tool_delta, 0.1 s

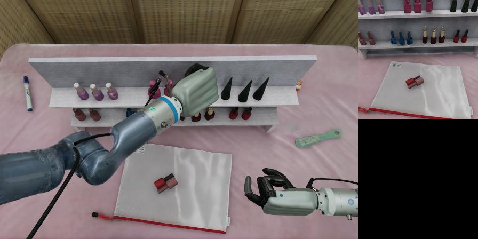R 194 656 108, -29 78 55, -90 -3 -43, 37, tips -29 93 116, -47 128 135, -43 80 86, -55 81 70, -70 83 57. L 23 566 304, -15 86 49, 95 -2 32, 13, tips 4 96 113, 22 113 137, 25 80 89, 38 82 73, 54 83 61. Camera 857, 0 93 36, 100 0 0

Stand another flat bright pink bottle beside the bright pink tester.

R500500500500500500508t500501499i500500500r500500500 L503497507500500500487t500500500i500500500
